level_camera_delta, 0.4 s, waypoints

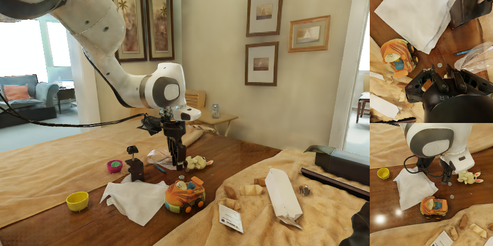R -30 360 741, 5 100 -1, -34 2 94, 42. Camera 417, 0 27 96, 100 1 0

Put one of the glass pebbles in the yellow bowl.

R513517511500496505499
